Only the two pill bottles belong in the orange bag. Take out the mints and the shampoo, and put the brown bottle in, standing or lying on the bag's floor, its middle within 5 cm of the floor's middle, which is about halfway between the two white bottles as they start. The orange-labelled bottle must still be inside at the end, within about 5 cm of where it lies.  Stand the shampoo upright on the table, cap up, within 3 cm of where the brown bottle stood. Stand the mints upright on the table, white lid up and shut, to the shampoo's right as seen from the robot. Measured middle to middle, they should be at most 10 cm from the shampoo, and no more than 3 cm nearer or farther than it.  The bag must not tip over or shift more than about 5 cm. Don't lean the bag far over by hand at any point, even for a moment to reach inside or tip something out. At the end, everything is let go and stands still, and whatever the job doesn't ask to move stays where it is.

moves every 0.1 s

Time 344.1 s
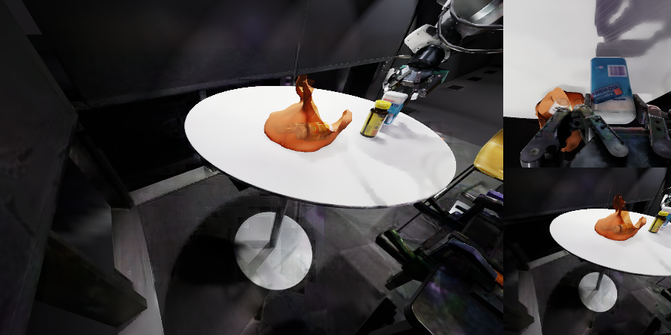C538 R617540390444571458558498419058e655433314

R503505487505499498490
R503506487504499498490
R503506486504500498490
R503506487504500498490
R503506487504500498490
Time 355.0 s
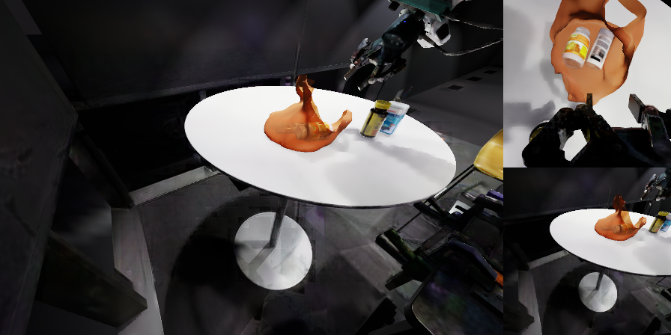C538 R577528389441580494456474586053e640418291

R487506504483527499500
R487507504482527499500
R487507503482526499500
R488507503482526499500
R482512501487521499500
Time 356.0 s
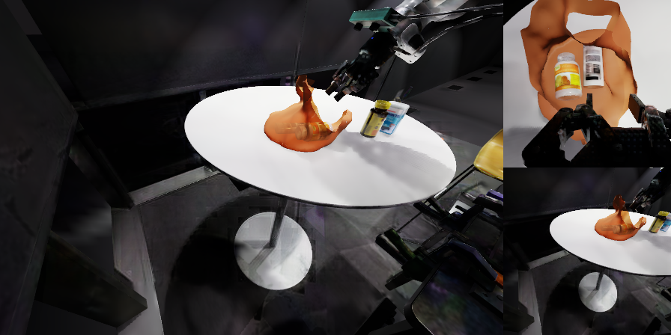C538 R563537386440580494490500599053e634421295

R486519494499505500500
R488517493499504500500
R490516492500503500500
R493511494500503500500
R495510494
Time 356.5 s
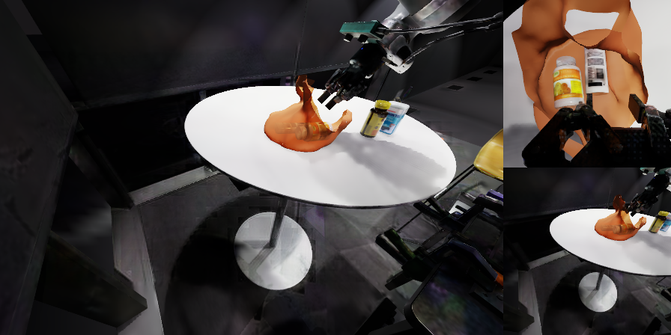C538 R559542384440580494491501600053e632423298

R496509495
R497509494
R496510494
R496510493
R496510494
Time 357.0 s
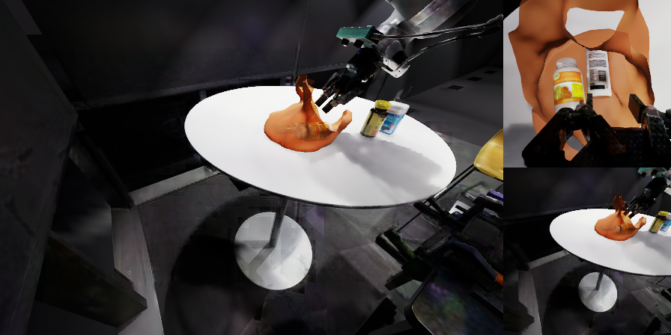C538 R557545383440580494491501600053e631424299

R498507495
R500505496
R501503497
R502502497
R502502497
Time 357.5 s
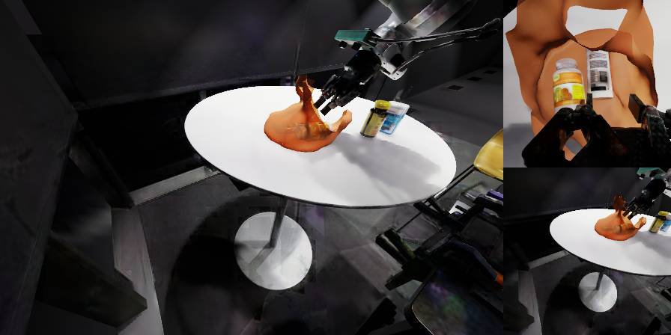C538 R556546383440580495492501600053e630424299

R502502497
R502501497
R502499498
R501498499
R501497499
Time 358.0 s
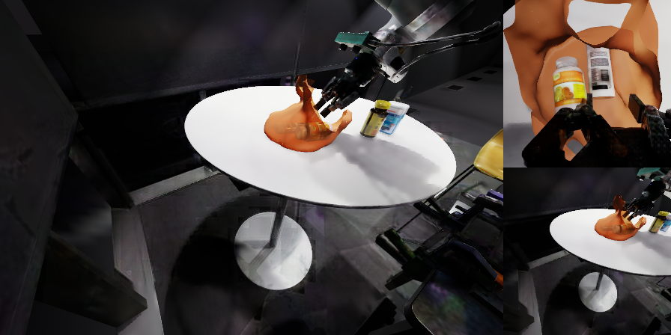C538 R556547382440580496493501600053e630424299

R501497499
R501497499
R501497499
R501498499
hold
hold
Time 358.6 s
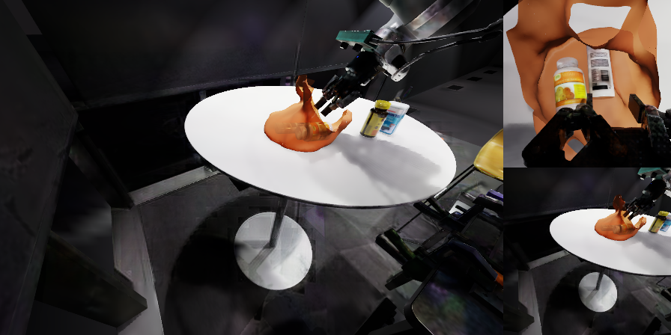C538 R556546382440580496493500600053e630424298

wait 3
R494506500
R488512499
R484517499
R482523500
R482525501
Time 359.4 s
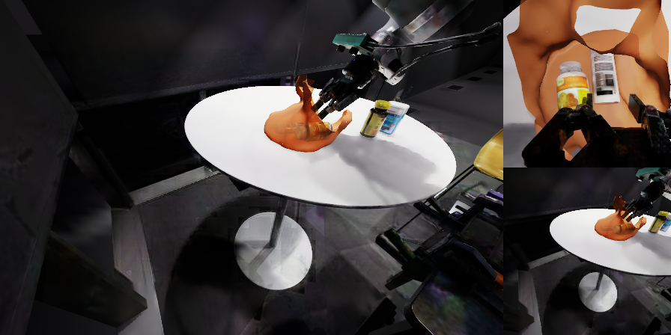C538 R553549380440580495493501600053e630424299

R482525503
R484520505
R484519504
R484519504
R486517504
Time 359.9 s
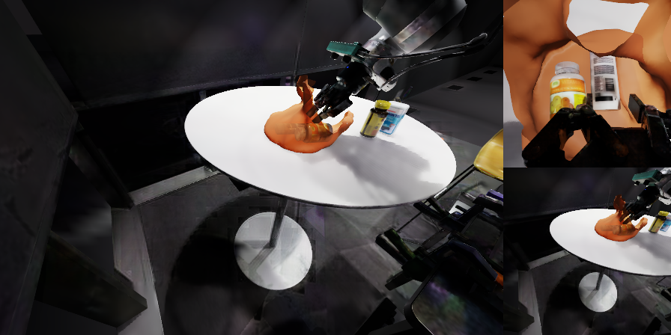C538 R550552379440580496494501600053e628426301

R488518504
R489519505
R491517506
R491518506
R492518506
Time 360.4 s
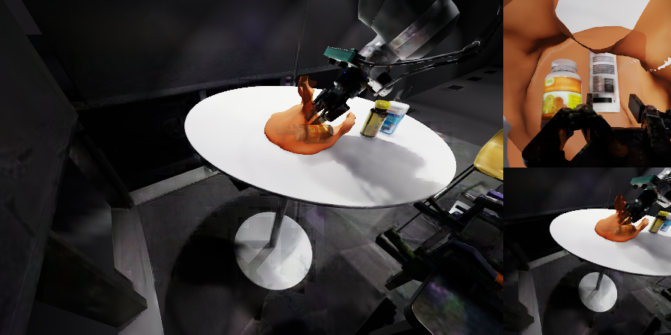C538 R549555378440580495493501600053e627427302

R492517506
R492514507
R491511507
R491509508
R492509508
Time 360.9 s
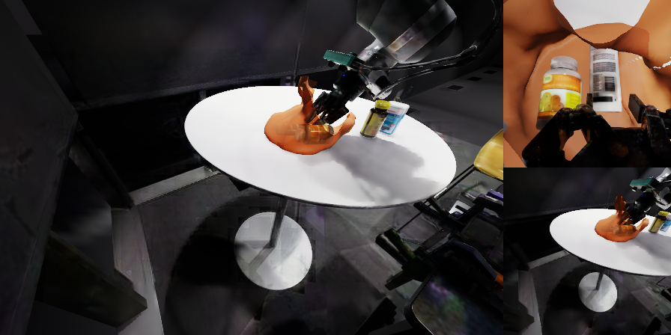C538 R549557378440580495493501600053e627428303

R492509508
R493509507
R495509506
R498508504
R501508502
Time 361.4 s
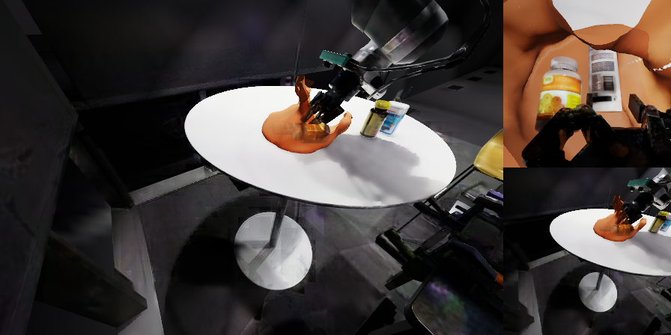C538 R547557380439579495493500600053e626429304

R502508501
R502508501
R502508501
R502508501
R502508501
R502508501
R503508501
R503508501
R501500499
R500492498
R500491494
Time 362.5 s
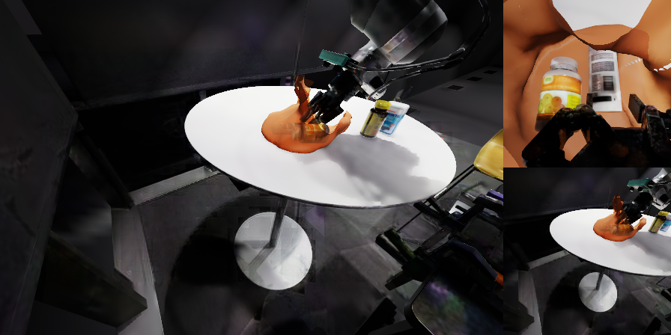C538 R546557380439579496493500600053e626429304

R500491491
R501495491
R502498491
R503498492
R505501493
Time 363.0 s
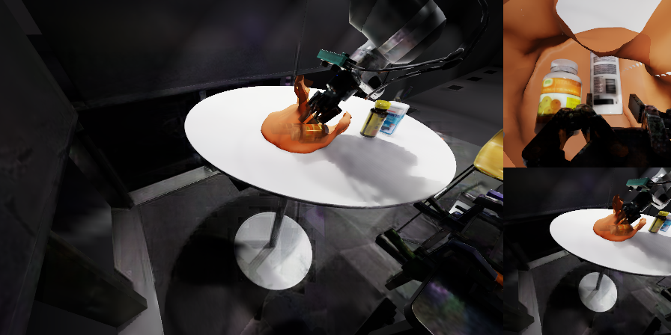C538 R545557379439579496492499600053e625429304

R506504493
R506504493
R507506494
R507509494
R507509494
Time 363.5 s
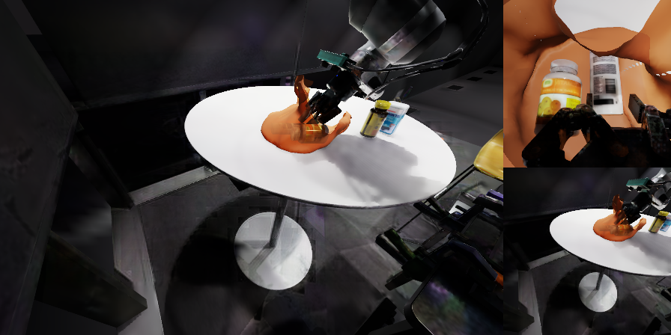C538 R545557379439579496493500600053e625430304

R507508494
R507508495
R507508495
R507508495
R507508495
R507508495
R507508495
R507508495499500498460
R507508495500500498460
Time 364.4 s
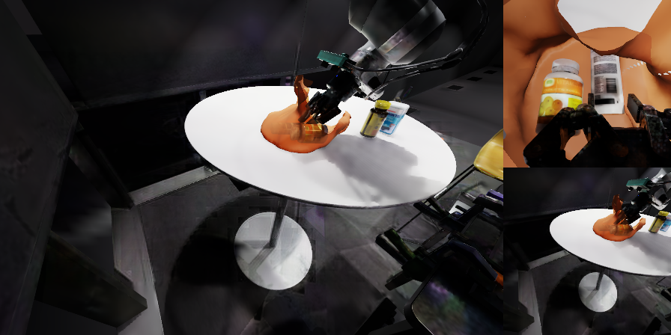C538 R545557379439579496494500600046e625430304

R507508495500500498460
R508509495499500498460
R508509495499500498460
R508509495499500498460
R508509494
R508509494
R508509494
R508509494
R508509494
R508509494
R508509494
R508509494
R508509494
R508509494
R508509494
R508509494
R504503496
R500498498
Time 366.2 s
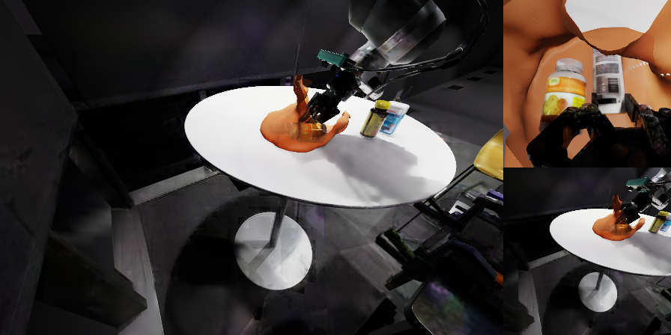C538 R545557379439579496494500600041e625430304

R500498498499500498514
R501498498499500498509
R502499498499500498510
R503500498
R504500499
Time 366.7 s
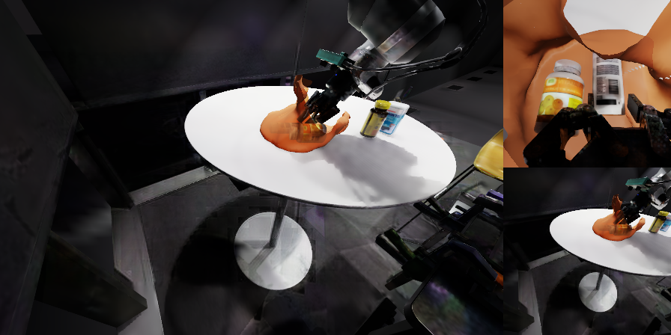C538 R544557379439579496493499600050e625430304

R504499499
R504499499
R503499499
R502498498
R501498498
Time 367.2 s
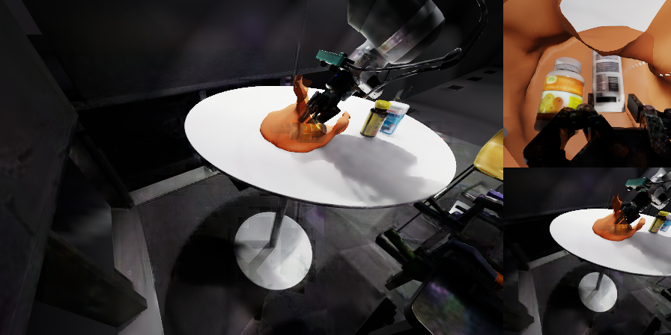C538 R545557379440580496494500600050e624430304

R501497498
R500497498
R500497498
R500497498
R500497498
R500497498
R501498498
R501499498
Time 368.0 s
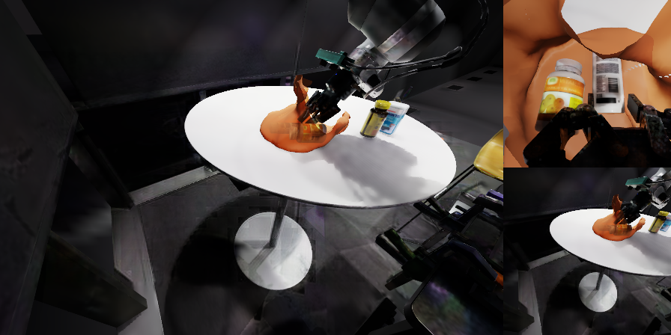C538 R544556379440580496493500600050e624429304

R501500498
R501500498
R501501499
R501501499
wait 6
R500500498
R500500497
R500502496
R500504497
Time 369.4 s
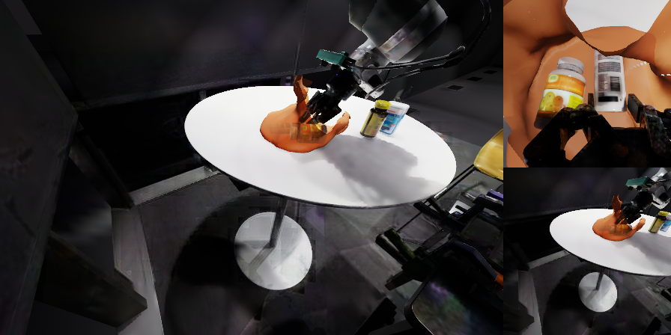C538 R545557378440580495493501600050e625429303

R500506497
R501507498
R500506499501500501460
R499505500501500501460
R498504501501500501460
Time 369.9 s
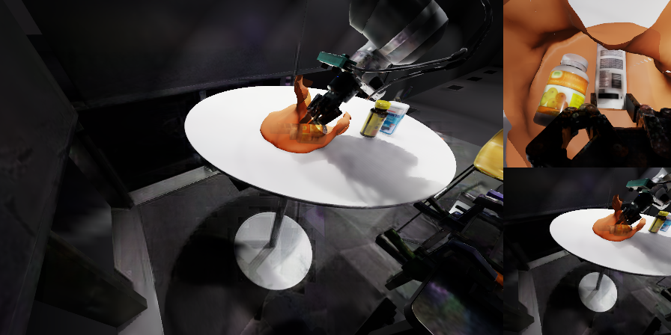C538 R546558377441580495493502600044e625429303

R498503502501500501460
R498503502501500501460
R498503502501500501460
R498503502
R498503502
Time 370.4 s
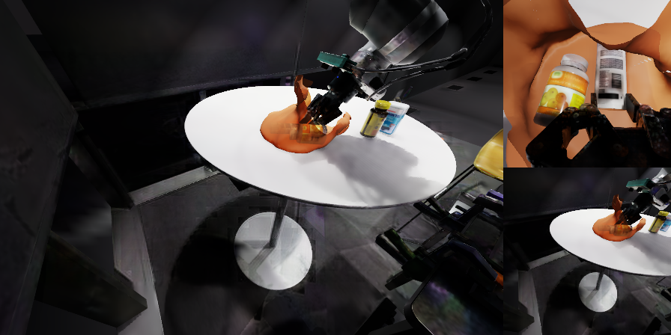C538 R546558377440580495493502600043e625429303

R498503502
R498503502
R499503502
R499503502
R499503502
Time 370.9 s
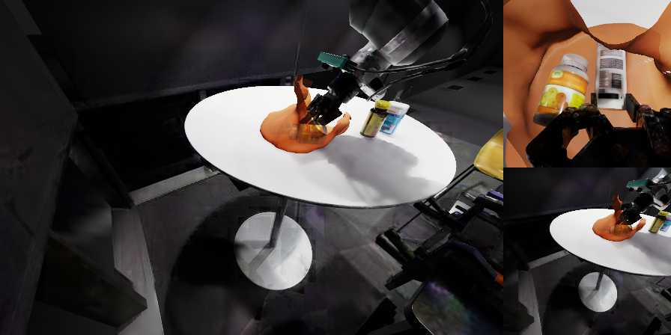C538 R545558377440580495493501600043e625429303

R499503502
R499503502
R500503502
R500503502
R500503502
R504493500500500499490
R508483499501499498490
R519471501501498493490
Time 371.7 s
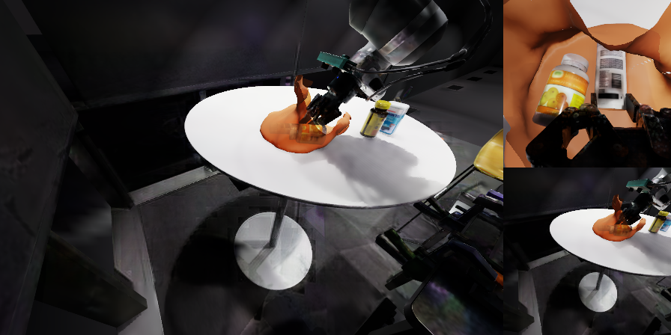C538 R546558377441580495493500600043e625429303

R529460504501497488490
R527461503500498489490
R519466498499499493490
R512476492498500496490
R509485489498500497490
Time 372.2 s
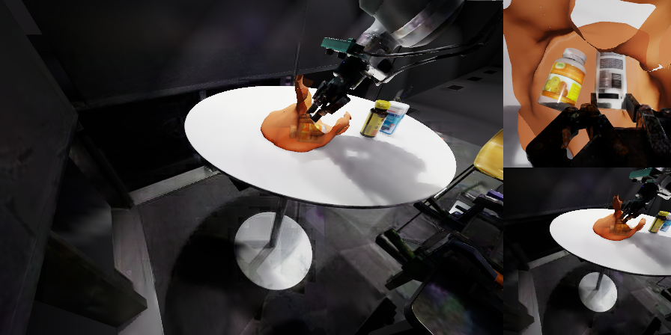C538 R551551381447585496490498599043e626426300

R508489490498500497490
R507488491498500498490
R506487493
R504488495
R503493497
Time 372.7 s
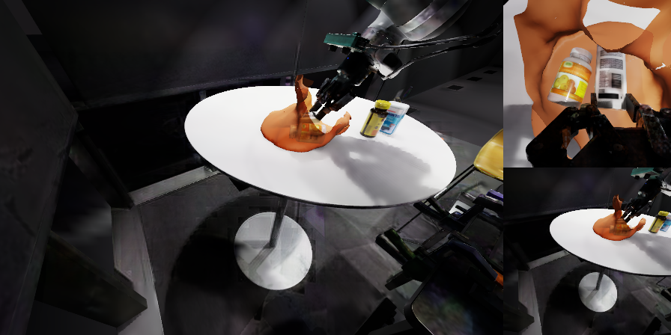C538 R552548378449586495490500599043e627424297

R501498499
R500502500
R499504501
R498503502
R498503503
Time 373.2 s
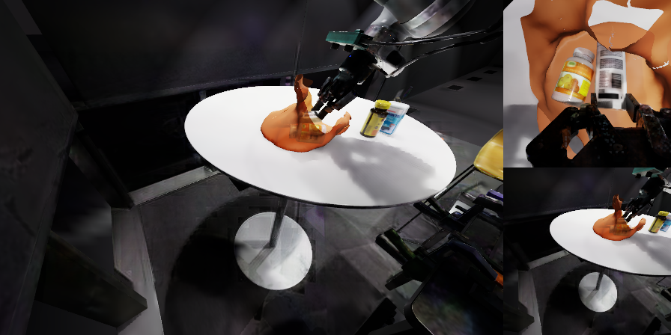C538 R553547377449586494490500599043e628423295

R498502503
R498502503
R498502503
R498502503
R498502503
R498502503
R498501503
R498500503
R498500503
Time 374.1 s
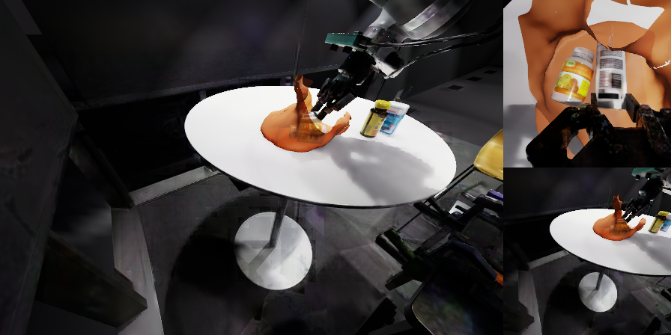C538 R553548378449586494490501599043e627423296

R499500502
hold
hold
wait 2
R511489505501496494490
R523478510502492488490
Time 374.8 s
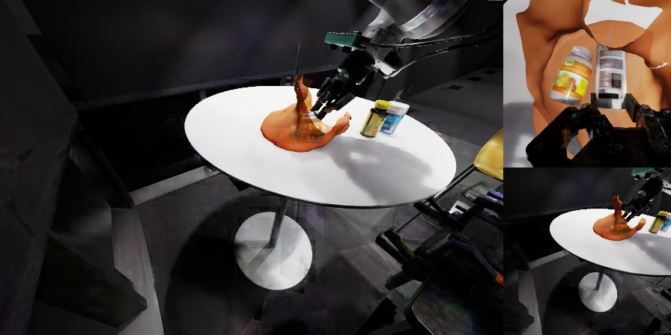C538 R553548378450586494489500599043e627423296

R533470516503488482490
R538464517502487480490
R541467517501488487490
R542473516499488494490
R545480516497488499490
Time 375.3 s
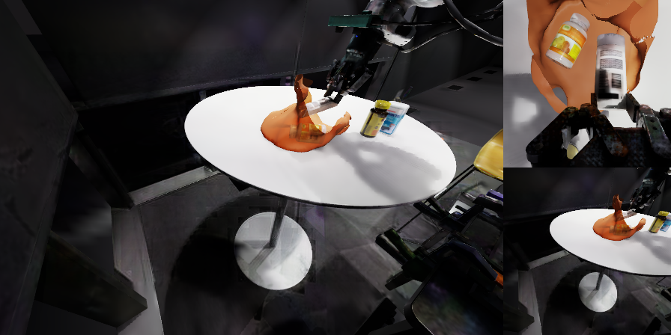C538 R566538387468594492471498596043e629422295

R535487510497490500490
R536490513497490502490
R536492515497489503490
R539493518496487504490
R532495515496490503490
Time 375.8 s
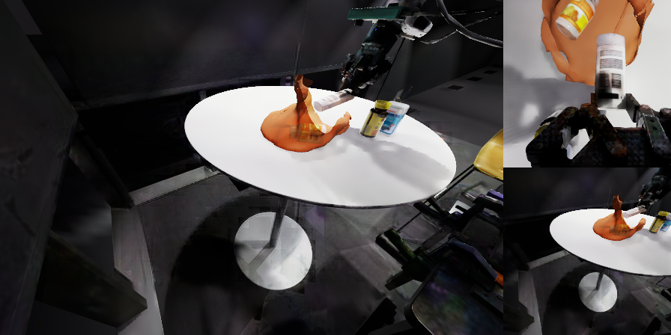C538 R580535393467593486459499591043e633423299

R532498519496491504490
R531501521496492505490
R534502524495492506490
R527502520495494505490
R528503523495495506490
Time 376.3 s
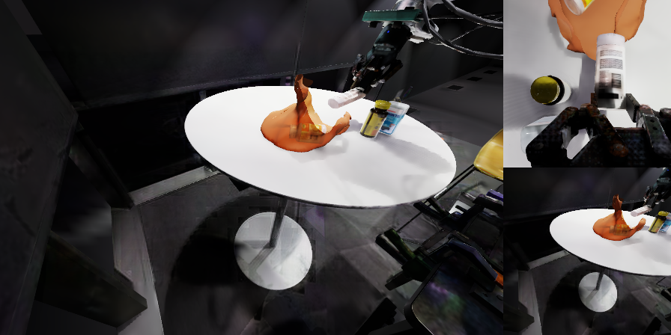C538 R593536401465591480451500587043e637427306

R527503525494495507490
R529504528494495508490
R523503523495496507490
R524504525495496508490
R525504526494496508490
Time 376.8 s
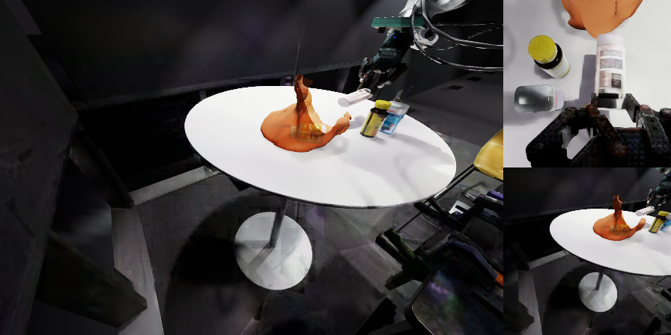C538 R604538410461588475447501585043e641435315

R528503529494496508490
R523502524495497507490
R524506525495497508490
R524510526495496509490
R525512527494495509490
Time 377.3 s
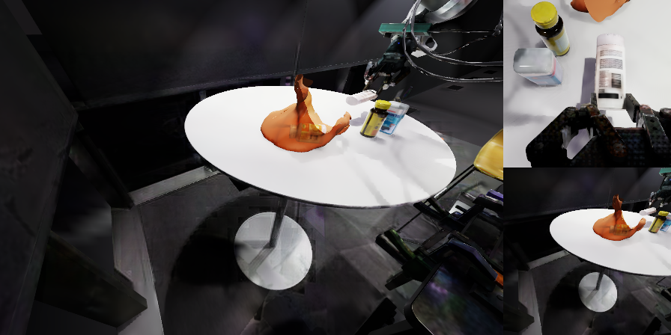C538 R615541418457584469444502583043e646447325

R521520524495496508490
R515525520496497507490
R507524514497498506490
R500521509498498505490
R497515505498499504490
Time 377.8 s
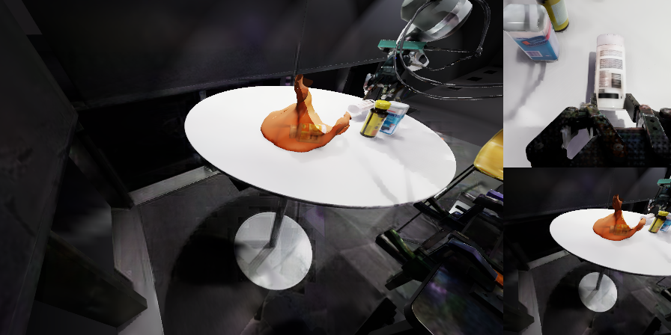C538 R621552424454582465441502581043e650462333

R496510502498499504490
R496506500499500504490
R497503499499500504490
R497502499499500503490
R497502500499500503490
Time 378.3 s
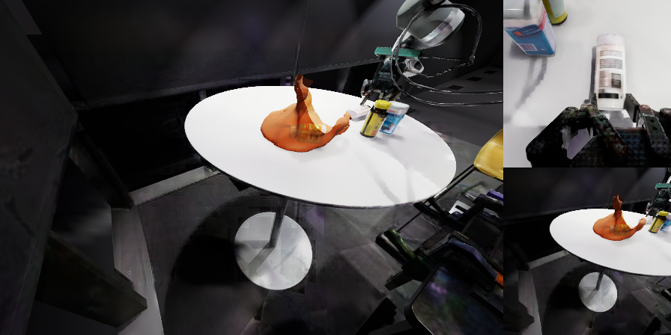C538 R621556424454581464441502580043e650465334

R497501500499500503490
R497502500499500503490
R497504500499500503490
R498502500500501503490
R498500500500501503490
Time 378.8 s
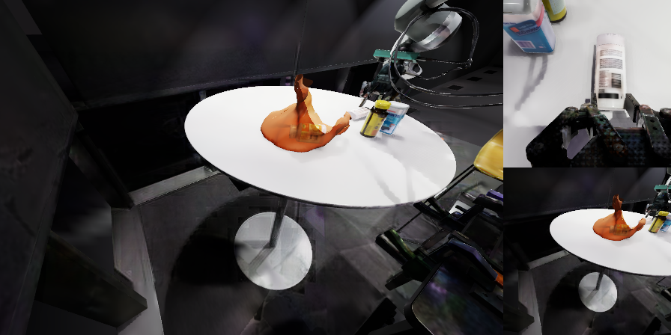C538 R621558424454581464440502580043e650467335

R498499500
R498499500
R498499500
R498499500
R498499500
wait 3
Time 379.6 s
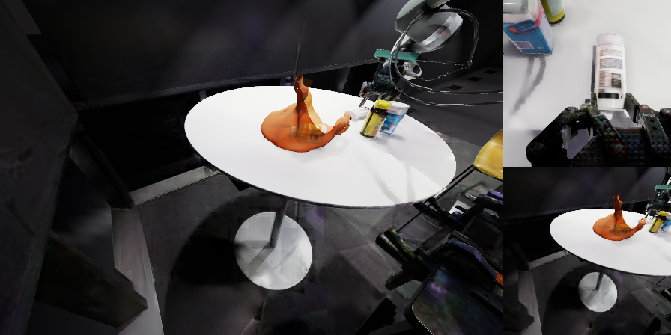C538 R620558424452580464441501581043e650467335

hold
hold
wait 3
R501499499500500500522
R501499499500500500522
R500499499500500500522
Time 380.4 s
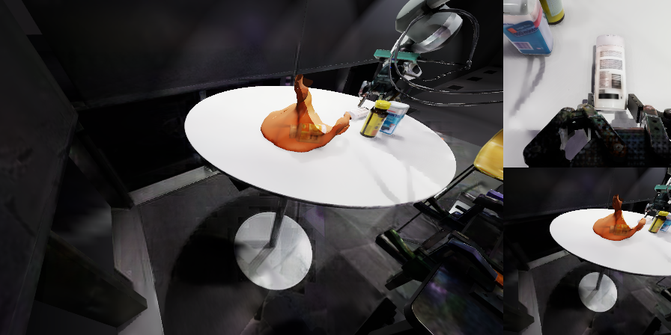C538 R620558424451580464441500581050e650467335

R501499499500500500515
R501499499500500499505
hold
hold
hold
hold
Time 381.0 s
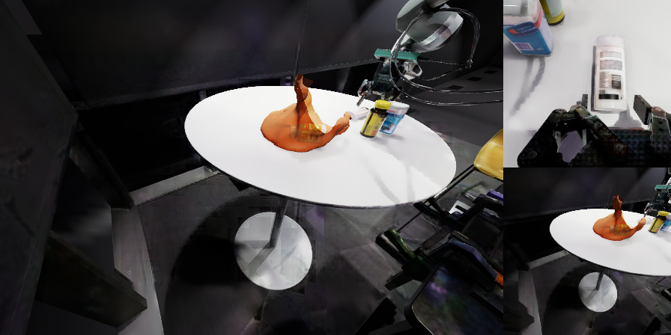C538 R620557424451580464441500581065e650467335

hold
hold
hold
R500484499
R500467498
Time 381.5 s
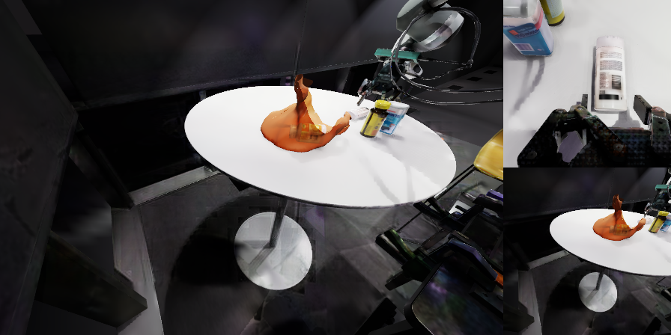C538 R620557424451580464441500581065e650466335

R499460494505493499500
R498459489509487499500
R498465483512481499500
R497471480514479498500
R497477480516478498500
